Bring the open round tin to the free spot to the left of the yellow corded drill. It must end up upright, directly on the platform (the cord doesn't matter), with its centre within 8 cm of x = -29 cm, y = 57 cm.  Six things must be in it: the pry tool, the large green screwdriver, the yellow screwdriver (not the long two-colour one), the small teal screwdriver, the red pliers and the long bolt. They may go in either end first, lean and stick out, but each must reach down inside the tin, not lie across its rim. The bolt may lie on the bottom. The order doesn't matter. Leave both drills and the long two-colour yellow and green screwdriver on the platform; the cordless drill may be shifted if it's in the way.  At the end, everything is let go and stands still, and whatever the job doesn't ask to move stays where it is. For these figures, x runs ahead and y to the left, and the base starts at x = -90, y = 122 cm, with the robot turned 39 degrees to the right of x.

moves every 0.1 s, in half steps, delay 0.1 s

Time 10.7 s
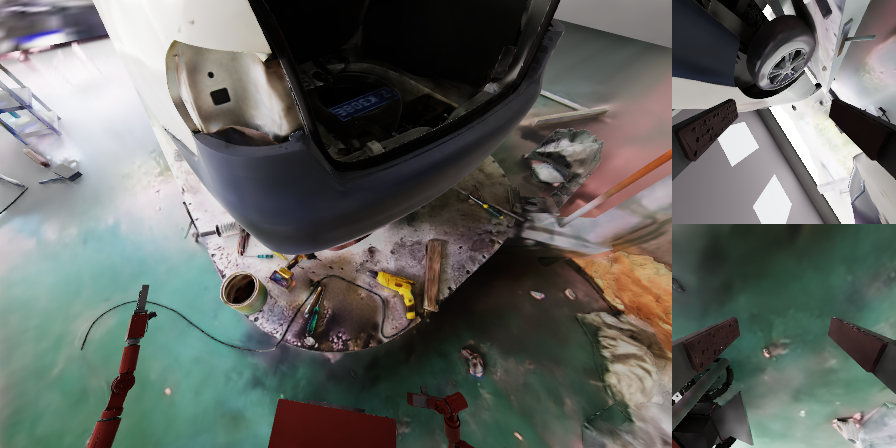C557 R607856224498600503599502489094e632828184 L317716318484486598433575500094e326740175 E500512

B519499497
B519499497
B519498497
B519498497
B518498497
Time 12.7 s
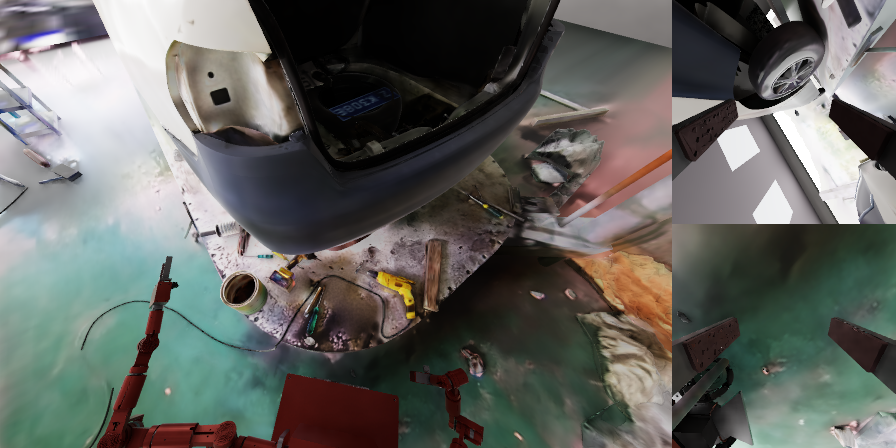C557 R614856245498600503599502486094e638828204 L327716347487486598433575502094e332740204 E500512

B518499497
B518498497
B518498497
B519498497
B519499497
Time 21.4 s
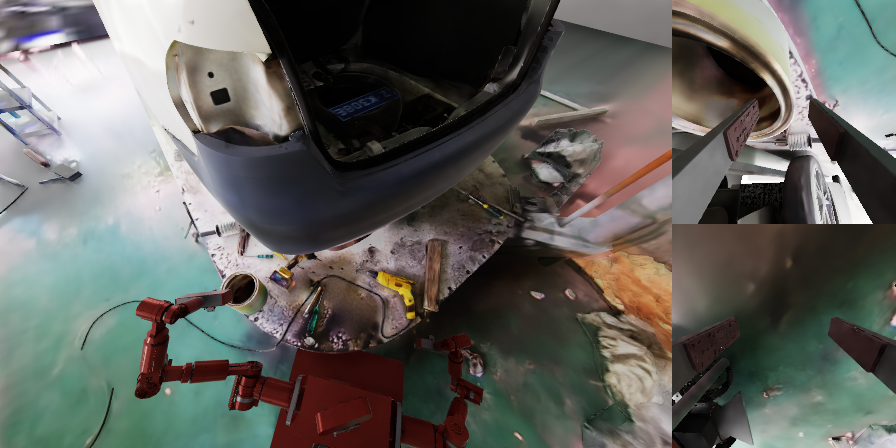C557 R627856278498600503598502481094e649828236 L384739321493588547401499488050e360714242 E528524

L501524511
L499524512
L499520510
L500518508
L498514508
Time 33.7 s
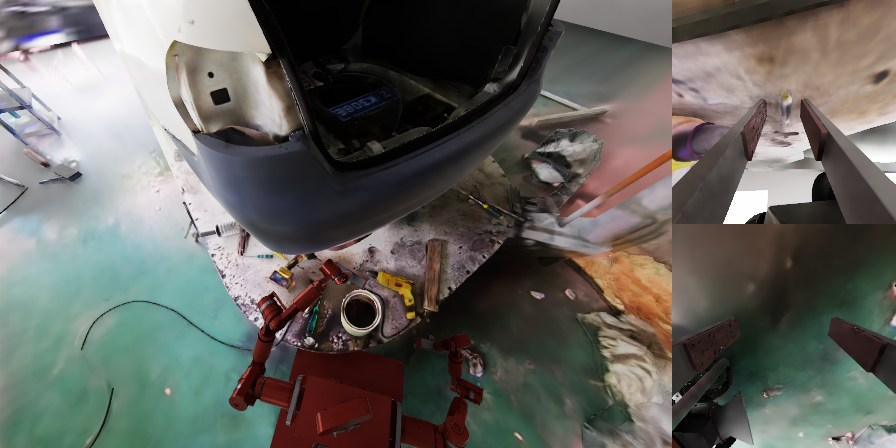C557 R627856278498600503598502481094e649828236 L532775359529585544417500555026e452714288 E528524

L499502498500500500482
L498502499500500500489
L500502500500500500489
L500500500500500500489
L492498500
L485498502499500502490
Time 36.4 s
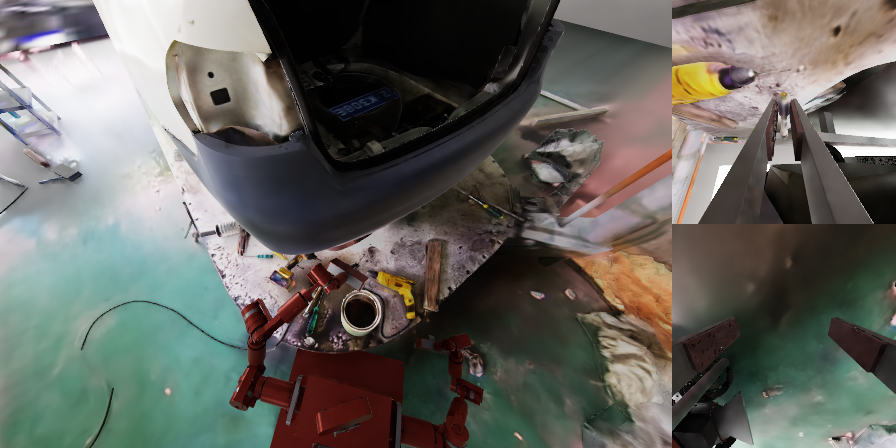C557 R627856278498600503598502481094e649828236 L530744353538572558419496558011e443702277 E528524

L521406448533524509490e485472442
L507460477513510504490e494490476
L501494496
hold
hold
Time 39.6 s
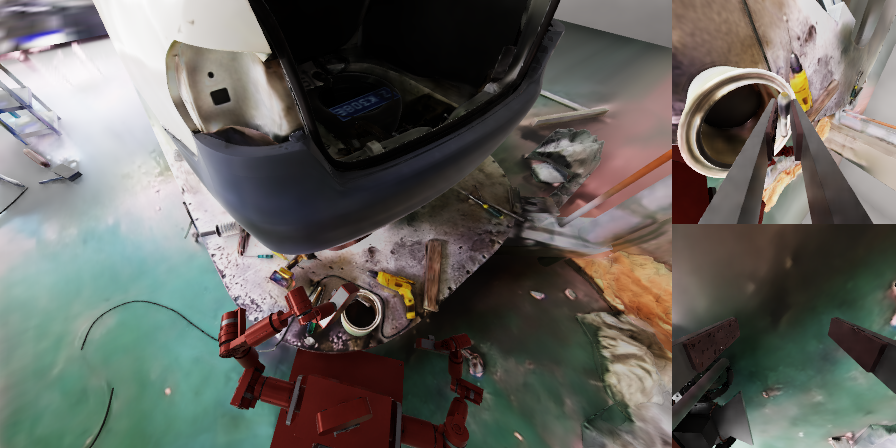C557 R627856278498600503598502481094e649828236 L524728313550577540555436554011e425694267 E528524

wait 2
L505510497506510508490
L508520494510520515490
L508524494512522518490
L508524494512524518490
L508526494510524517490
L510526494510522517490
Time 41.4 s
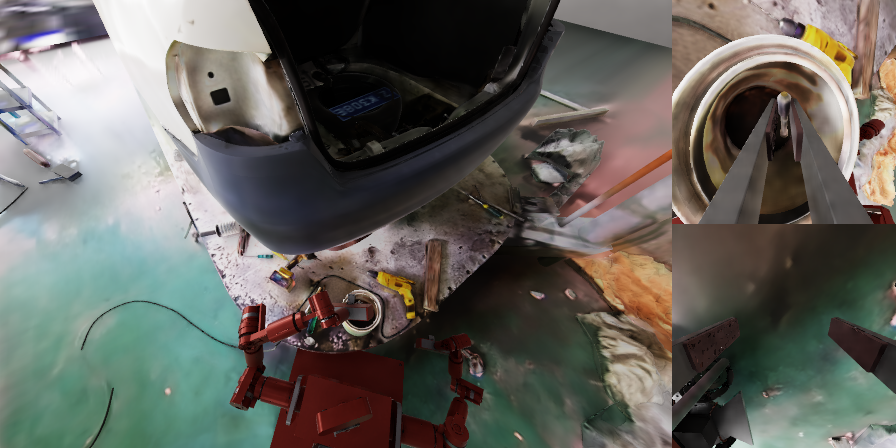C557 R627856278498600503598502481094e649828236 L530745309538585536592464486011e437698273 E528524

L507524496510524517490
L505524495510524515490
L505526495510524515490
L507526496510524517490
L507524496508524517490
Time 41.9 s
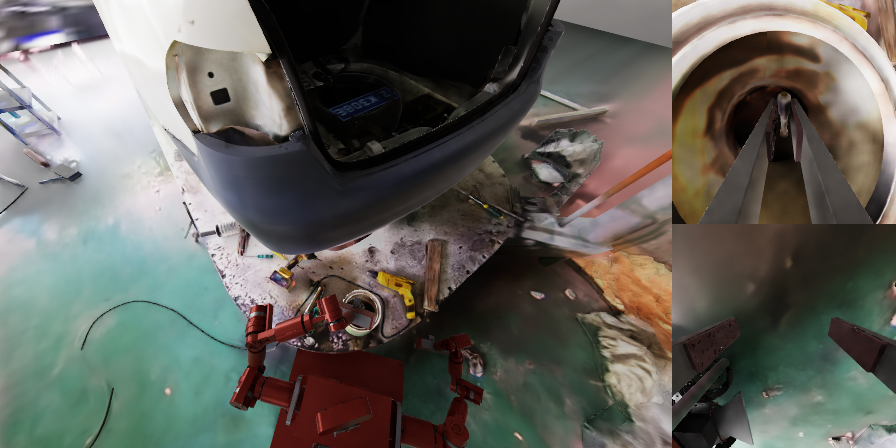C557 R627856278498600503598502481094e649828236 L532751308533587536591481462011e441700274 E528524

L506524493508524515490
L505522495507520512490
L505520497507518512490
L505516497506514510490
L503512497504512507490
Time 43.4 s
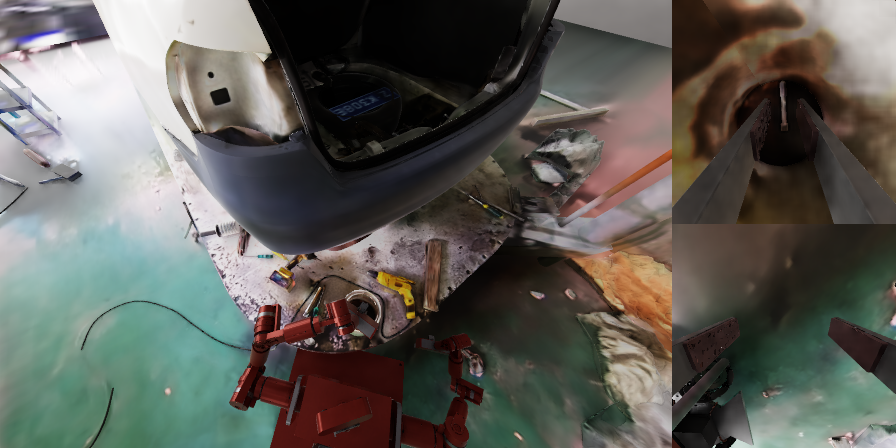C557 R627856278498600503598502481094e649828236 L533756306528589537581499441025e447702274 E528524

L492474492
L493474494502498499500
L493476494505498497500
L493476494505498497500
L493476496505496497500
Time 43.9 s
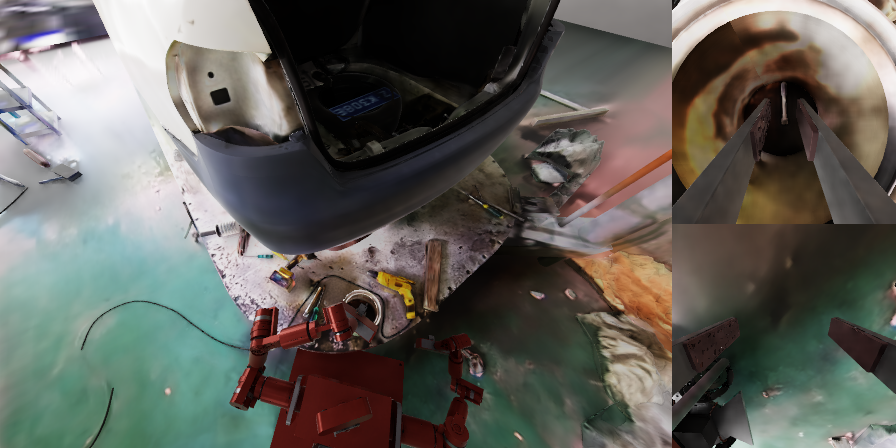C557 R627856278498600503598502481094e649828236 L531750304528588539581500442025e445700270 E528524

L493474496507496498500
L493474496509496498500
L493474496509494498500
L492474498507494498500
L492474500509494498500
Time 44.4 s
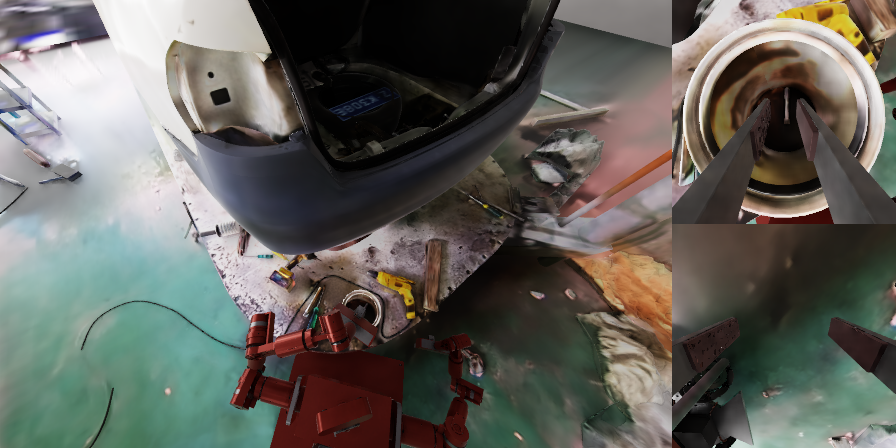C557 R627856278498600503598502481094e649828236 L530743303528584546584501446025e444697265 E528524

L494474500509494498500
L494474498509494498500
L492474498509494498525
L492474500511494497525
L494474500511494497510
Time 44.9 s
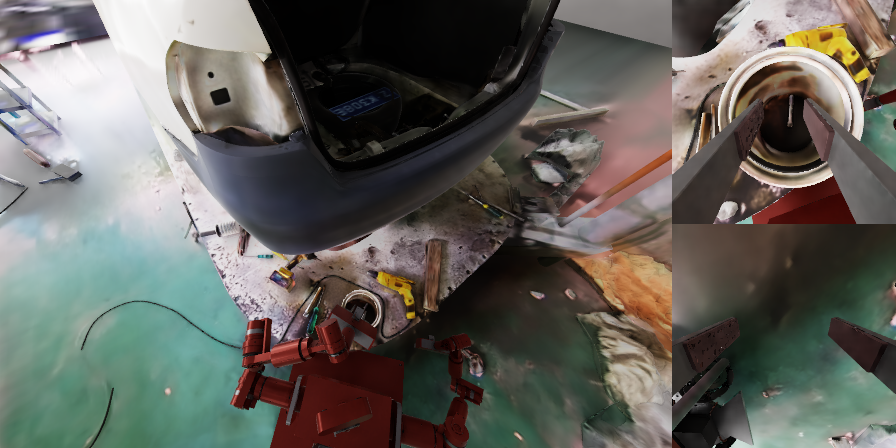C557 R627856278498600503598502481094e649828236 L528736302527579554587504451045e443695260 E528524

L494474500511494499500
L494474500509494496500
L492474500509494496500
L492474500511494499500
L494474498511494497500
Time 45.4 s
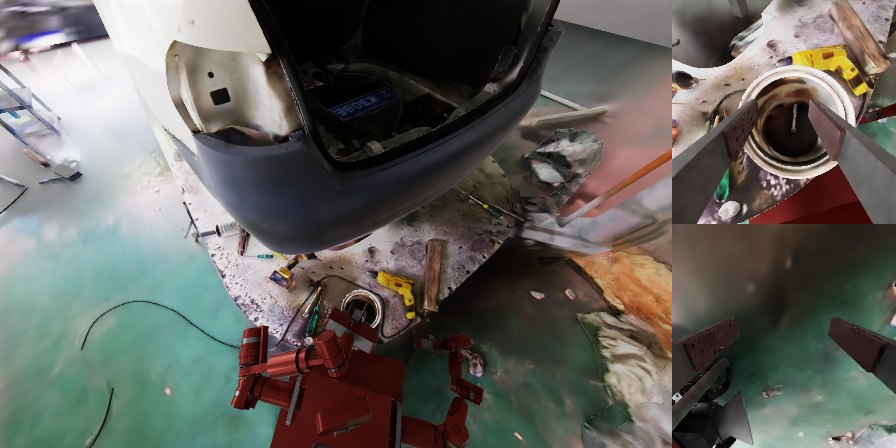C557 R627856278498600503598502481094e649828236 L526729302526573563590506456050e443694254 E528524

L496484499505498497500
L498496499
hold
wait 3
L497502512500496500500e502502501
L481508545501484498500e502502507
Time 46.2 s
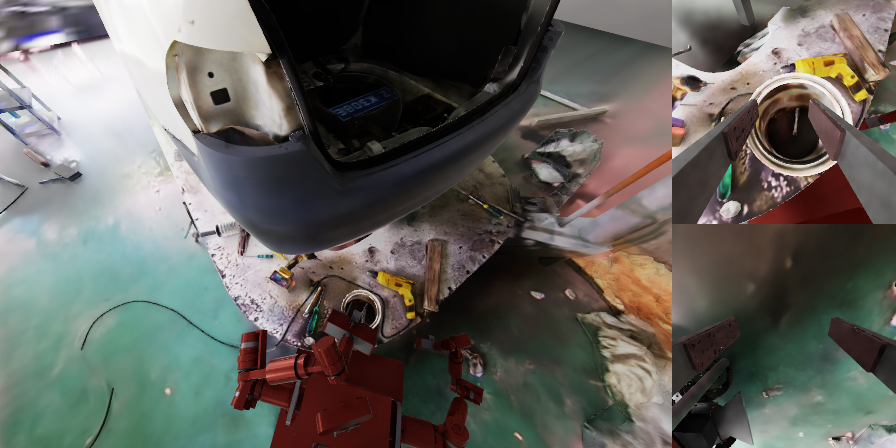C557 R627856278498600503598502481094e649828236 L525727303525571566591507459050e442693252 E528524

L462520585502470494500e501504519
L437530619500458492500e500506529
L412540643500448492500e502508536
L388552655502440492500e503510540
L364562657504436493500e504512545
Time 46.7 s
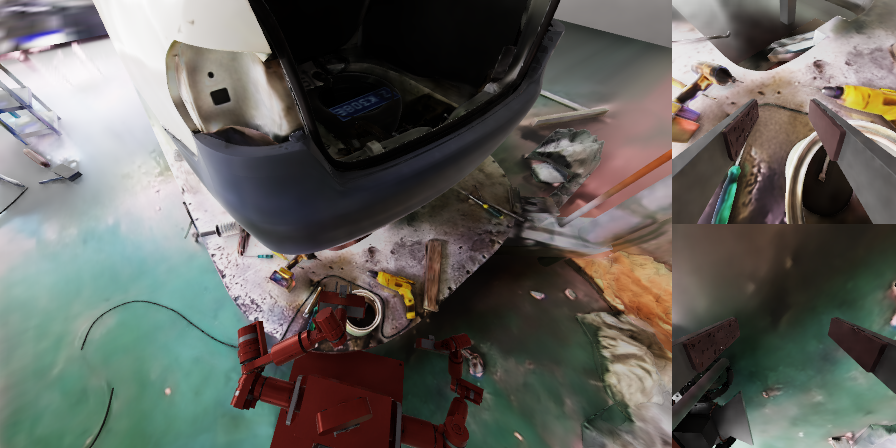C557 R627856278498600503598502481094e649828236 L509734331504569572600501494050e443695258 E528524

L342568649504434495500e501514548
L325572633505434497500e500516550
L319576611506436500500e500518550
L325572583506442502500e500518546
L338564560506450502500e497516539
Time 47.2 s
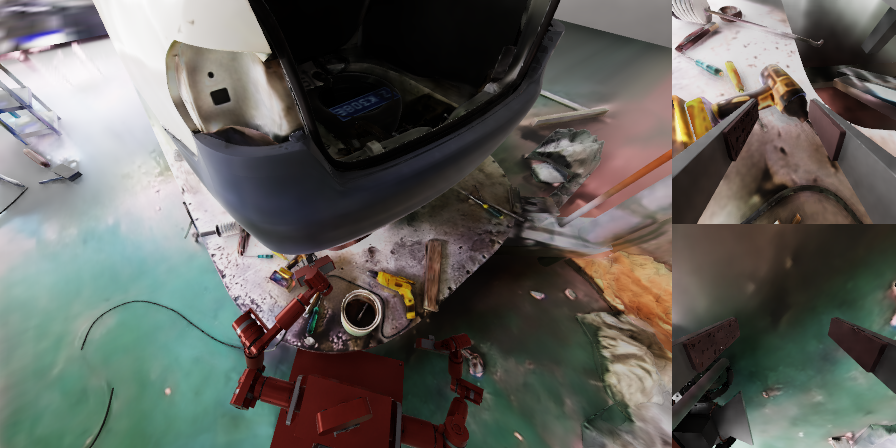C557 R627856278498600503598502481094e649828236 L465752366463566566585495552050e443698270 E528524

L360552539505460504500e497514532
L398536521503470503500e497512524
L441524510501482502500e499508516
L478510504e498502506
L496502501
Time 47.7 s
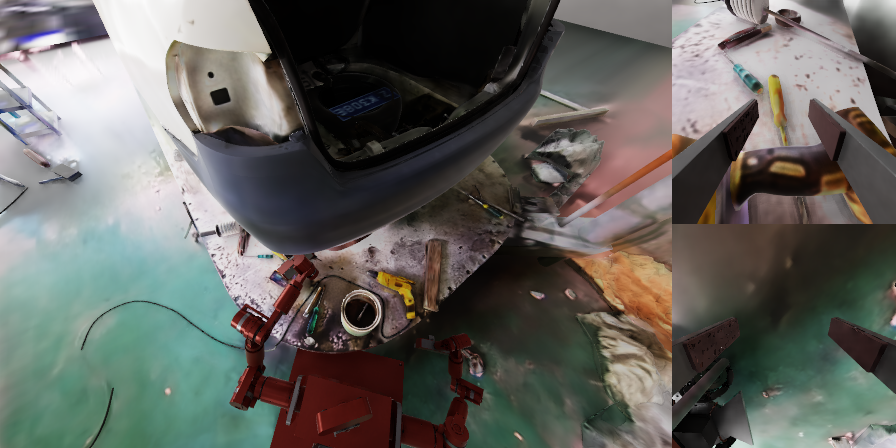C557 R627856278498600503598502481094e649828236 L437762374444562555567495574050e443701277 E528524

hold
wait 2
L495510503498496499500
L492520506496492499500
L492526506494490498500
L493524504494490498500
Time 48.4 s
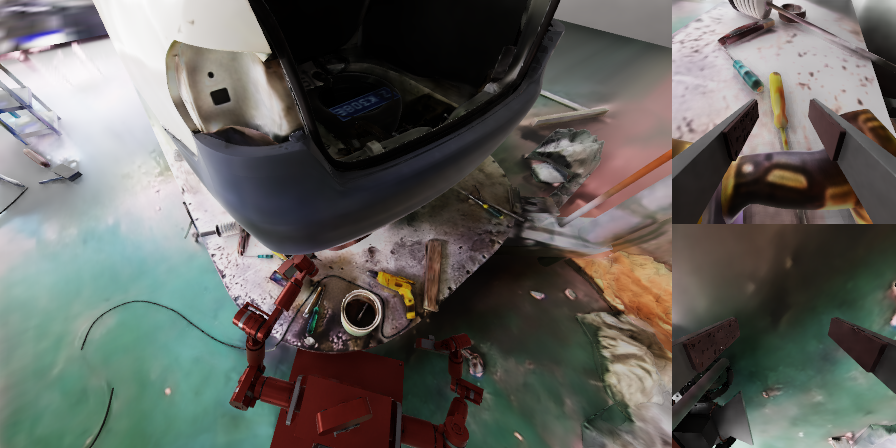C557 R627856278498600503598502481094e649828236 L436765375443564552564495577050e443703280 E528524

L493526504492490498500
L493526504493492496500
L493526504493494496500
L493524504493494496500
L493522504491496493500e480514526
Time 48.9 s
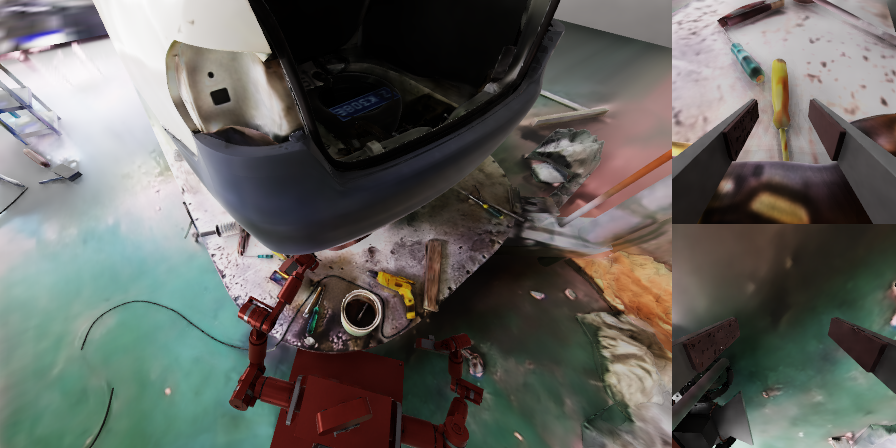C557 R627856278498600503598502481094e649828236 L434771376441568543558498582050e444708287 E528524

L493518504492498492500e475510524
L493514502493498494500
L495512503495500495500
L499508502499500498460
L500502500500500500460
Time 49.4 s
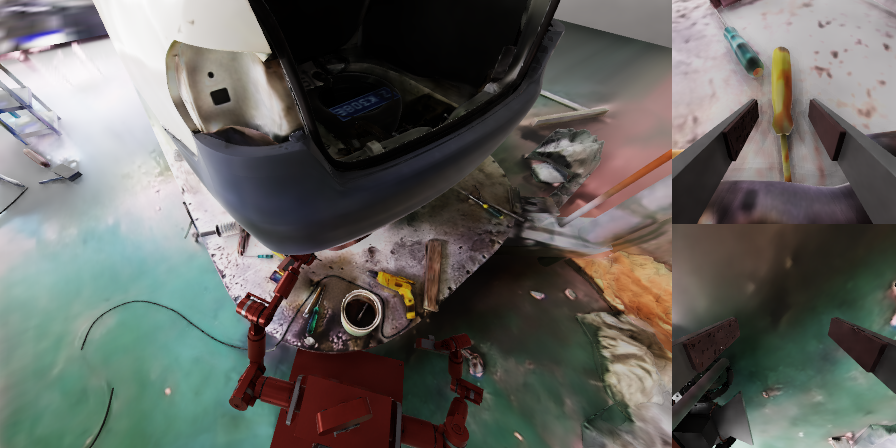C557 R627856278498600503598502481094e649828236 L432774377444574538556499583043e440710291 E528524

L500500500500500500465
L500500500500500500479
L500500500500500500480
L500500500500500500480
L495500503
L490498507
L484498512
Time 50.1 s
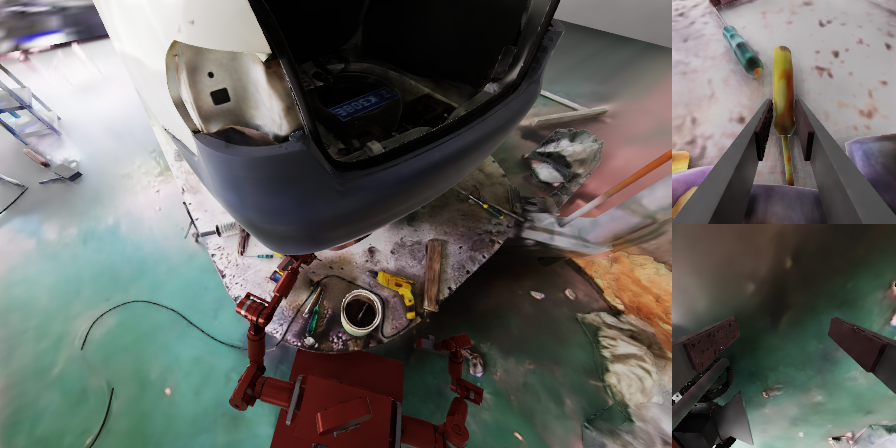C557 R627856278498600503598502481094e649828236 L432775378444574538556499583021e440710292 E528524

L481498517
L482498520
L482500520
L482502518
L482502518
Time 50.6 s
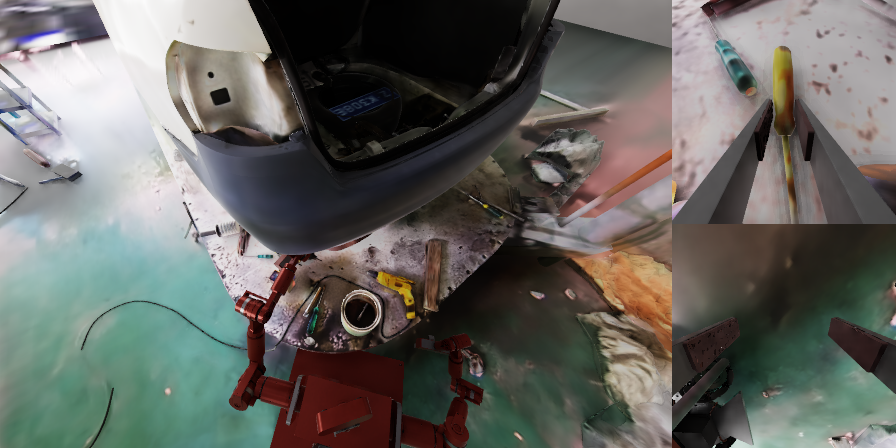C557 R627856278498600503598502481094e649828236 L428774382445574538556499583021e438712294 E528524

L482500518
L481500517
L479500517502502501490
L477500514506504502490
L477496514509506505490
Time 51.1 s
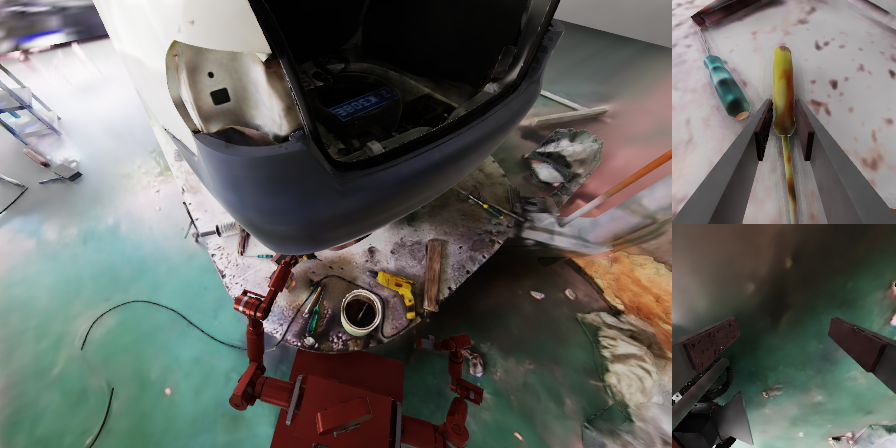C557 R627856278498600503598502481094e649828236 L423774387445573540557499582021e435713296 E528524

L477492514513506506490
L480488513514508502490
L480486513514512502490
L482480512512514495490
L488480507507514490490
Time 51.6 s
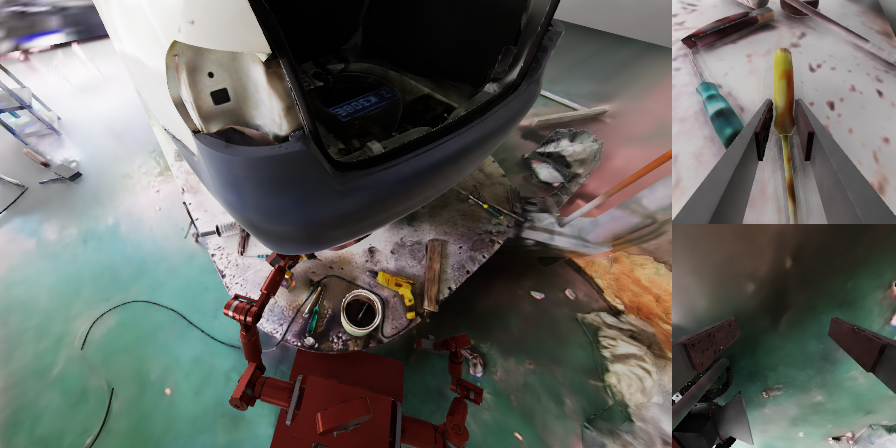C557 R627856278498600503598502481094e649828236 L417772390447567552564491576021e429707291 E528524

L492474508506514485490
L494474507506516485490
L495472505508516486490
L497474503508516488490
L499474502508514488490
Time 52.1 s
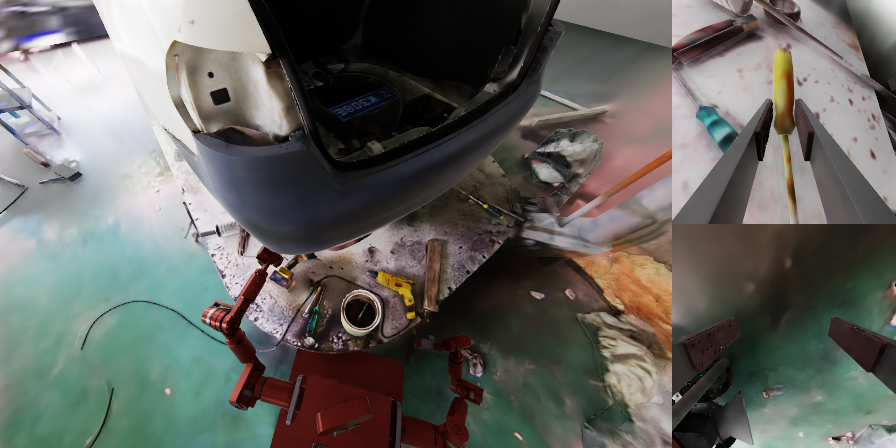C557 R627856278498600503598502481094e649828236 L415766392464569563572478566021e414702284 E528524

L502472501506514485490
L502484501504508493490
L500494500
hold
hold
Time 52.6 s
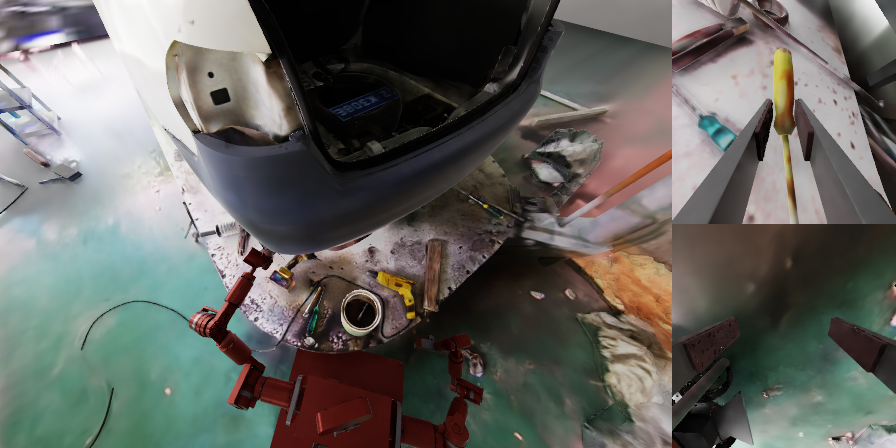C557 R627856278498600503598502481094e649828236 L415762392473569568575471559021e404701280 E528524

hold
L515498500501504496490e496500499
L559488496506510487490e492498491
L618472486512518479490e490494483
L669456469517528469490e486490475
L701442443517536461490e482488468
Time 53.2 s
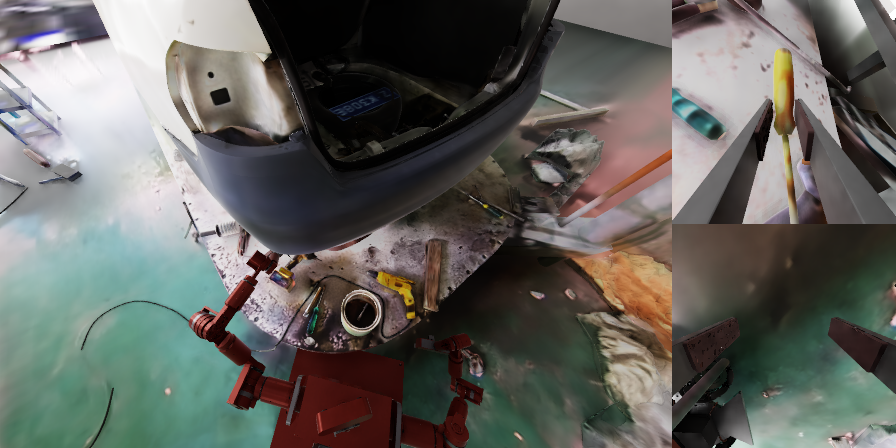C557 R627856278498600503598502481094e649828236 L433758389489566574577459549021e403700278 E528524

L729424405518542457490e479488463
L738414366517548455490e478490460
L730412328513552454490e477490458
L706416294508554457490e474492459
L675428273507554462490e474496461
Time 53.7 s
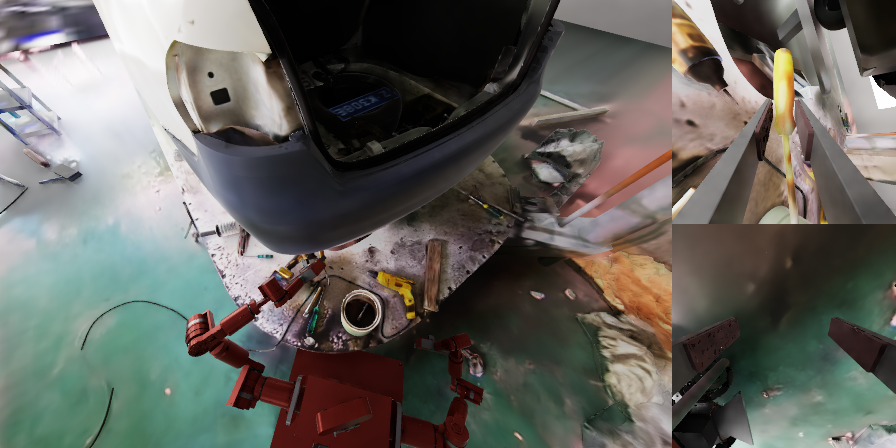C557 R627856278498600503598502481094e649828236 L494738355546549574565424510021e398697268 E528524

L638444269503552468490e477498464
L600462281501546475490e480498469
L566478311499538481490e482500474
L540490358501530488490e486500482
L520496416502518494490e493500490
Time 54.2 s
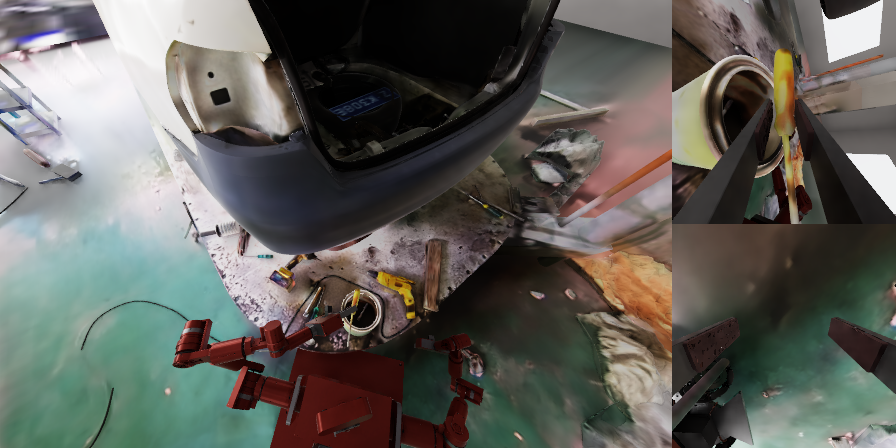C557 R627856278498600503598502481094e649828236 L523728299582532546543411486021e392696260 E528524

L507498469501506498490e497500495
L501500496
hold
hold
hold
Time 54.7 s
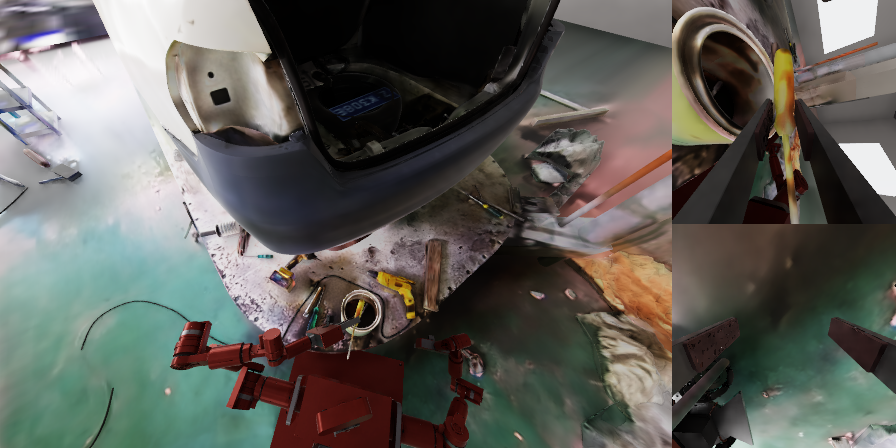C557 R627856278498600503598502481094e649828236 L525728292585531542540410484021e392696259 E528524

L505506505489494501490
L508512508478488504490
L510514509474486505490
L510516507474486505490
L510518507474486505490
L510518507474484503490
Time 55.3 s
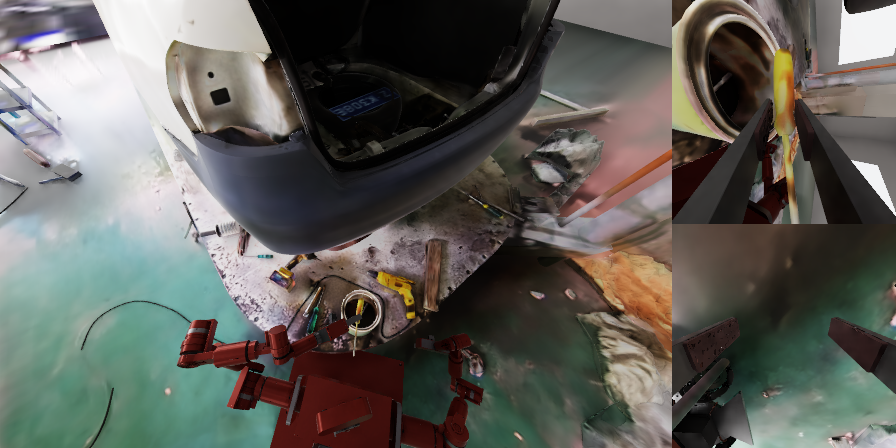C557 R627856278498600503598502481094e649828236 L526730295579542544544410507021e398695260 E528524

L510518507474484503490
L510516507474486505490e533498516
L510516507474486505490e534498518
L510518507474486505490
L510518507474486505490
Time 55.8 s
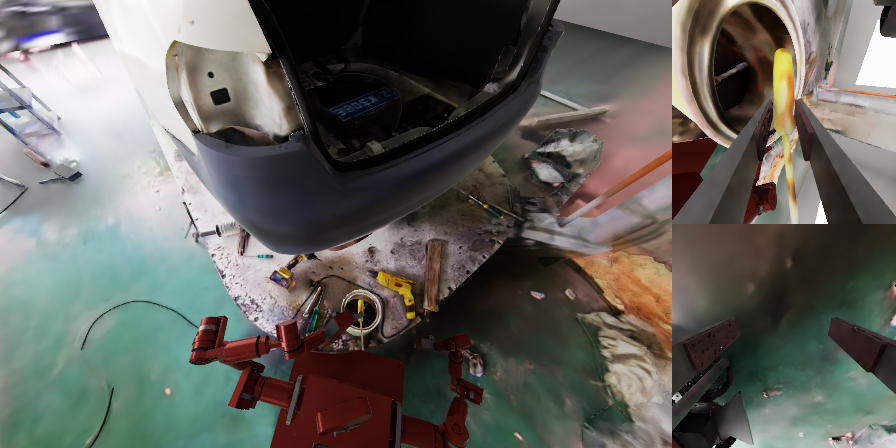C557 R627856278498600503598502481094e649828236 L529734296571555543544417535021e407693262 E528524

L509518507474486505490
L509518507474484505490
L510520507476484506490
L509520507476486506490
L509520507474486505490
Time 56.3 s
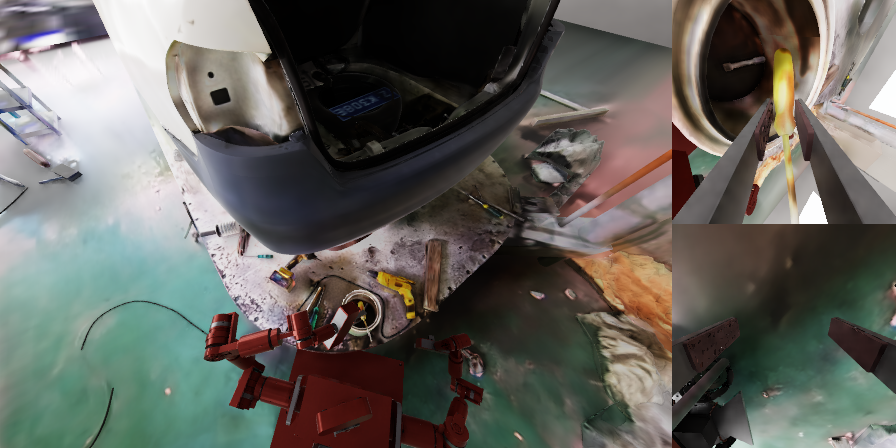C557 R627856278498600503598502481094e649828236 L532739298563568537540430559021e416693265 E528524

L509520507474484505490
L509520507476484506490
L509520507476486506490
L509522507473484507490
L509522505473484507490
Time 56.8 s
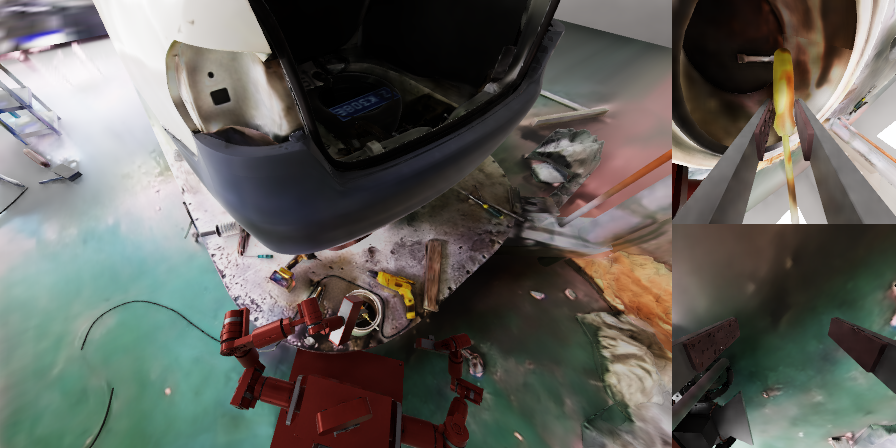C557 R627856278498600503598502481094e649828236 L534743300554579528533449579021e426695269 E528524

L509522505476486506490
L509524505476486506490
L509524505475484507490
L509524505475484507490
L509524507477486508490
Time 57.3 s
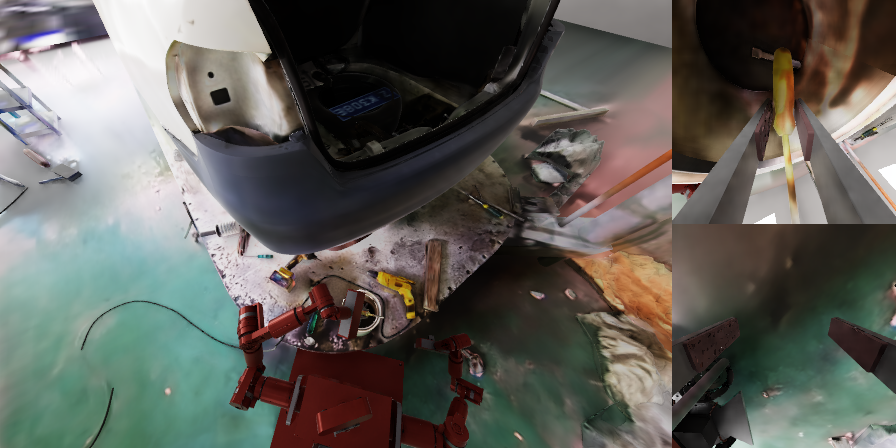C557 R627856278498600503598502481094e649828236 L536749302546587516522471593021e437699273 E528524

L507522504479488507490
L508520502482488505490
L505514504486490504490
L504512501491494504490
L502506501496498501515
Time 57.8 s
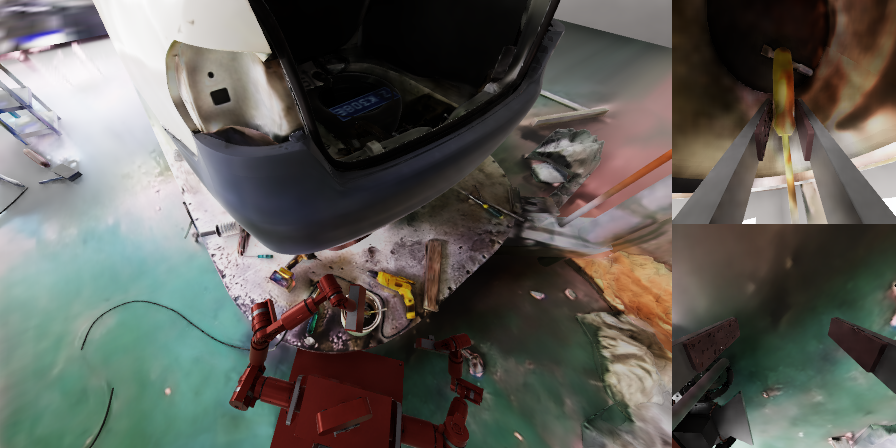C557 R627856278498600503598502481094e649828236 L538753303541591506513488598021e446703278 E528524

L500502500498500499515
L500500500500500500509
hold
hold
hold
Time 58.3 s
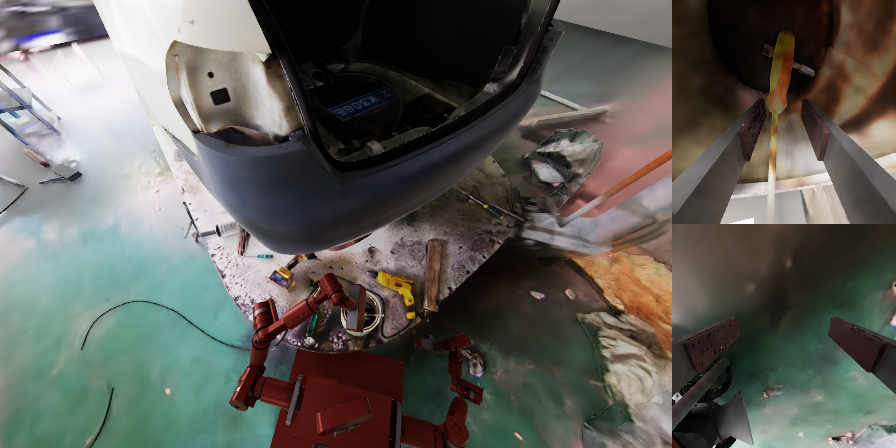C557 R627856278498600503598502481094e649828236 L538754303540591505513489599036e447704278 E528524

L496494499
L492486500
L490480499501498498500
L490476499
L490474497501498498500
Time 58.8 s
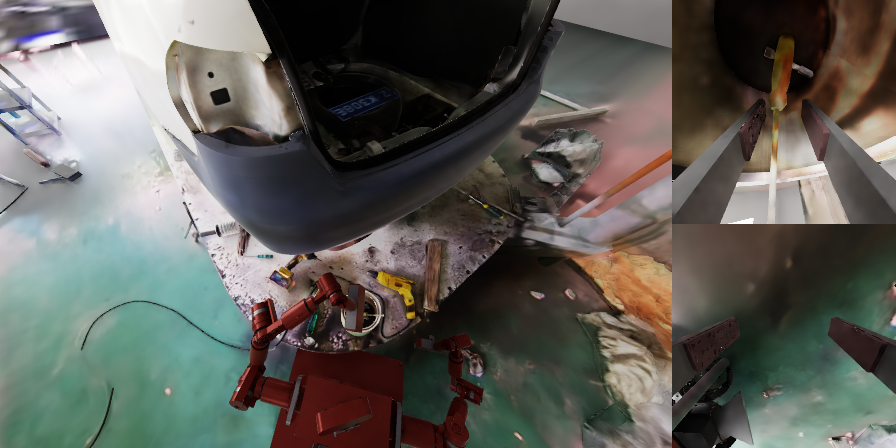C557 R627856278498600503598502481094e649828236 L537751302540591505512489599036e446703277 E528524

L490476497501498496500
L490476499
L490476499501498496500
L490476497501496496500
L490474497501494496500
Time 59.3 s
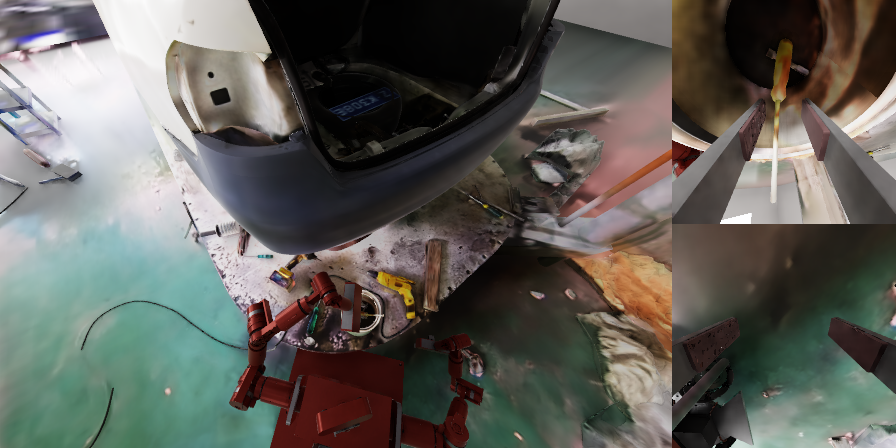C557 R627856278498600503598502481094e649828236 L534745302543590507510488599036e443701276 E528524

L490476499501494496500
L492476500
L492476500501496496500
L490474497501494496500
L490474497501494496515
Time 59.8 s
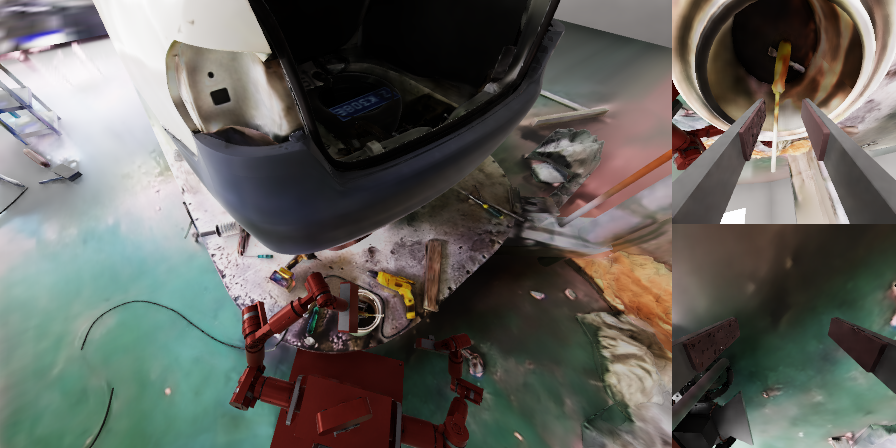C557 R627856278498600503598502481094e649828236 L532739301546589510505487599036e440699274 E528524

L492476498500494494515
L492476498500494494500
L492474500501494496500
L496484499
L498496499
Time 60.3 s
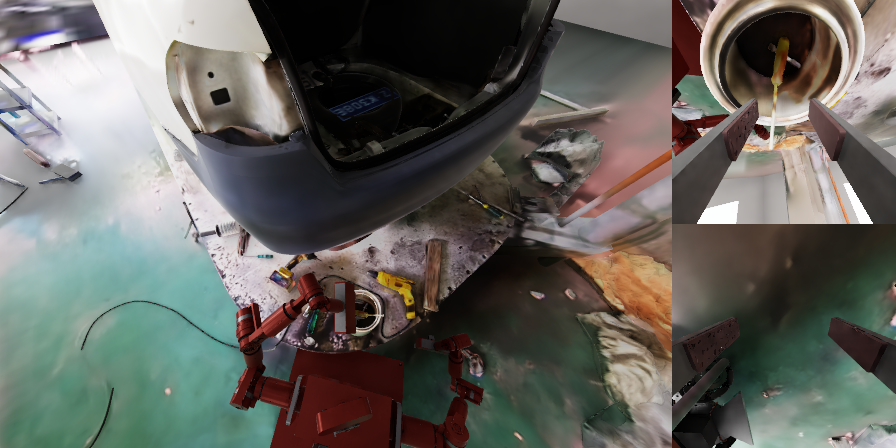C557 R627856278498600503598502481094e649828236 L530732301549586512499486599050e436697271 E528524

hold
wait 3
L494500498498496499500e491496495
L478498496496486499500e477488485
L456494494494472500500e461480470
L437494488492460500500e447476454
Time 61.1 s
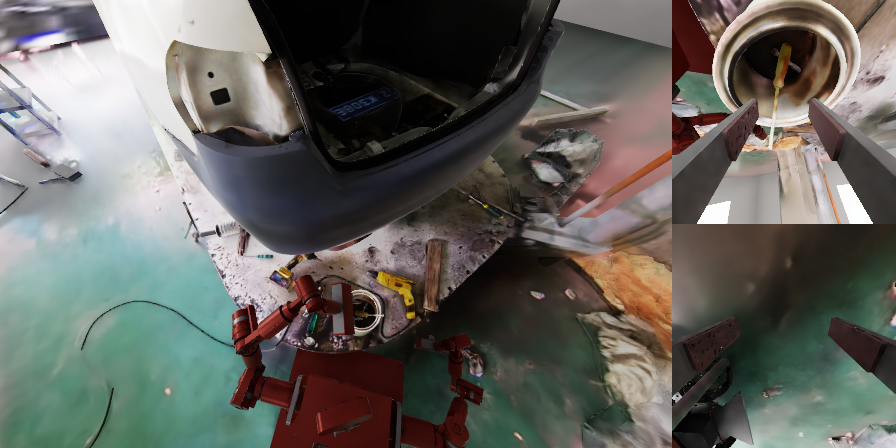C557 R627856278498600503598502481094e649828236 L526732300548587514491489599050e433696269 E528524

L426496483492454500500e435474444
L421498480490454497500e432478439
L425502477491456495500e433484442
L434504477491460493500e440490448
L447506481493468494500e452496457
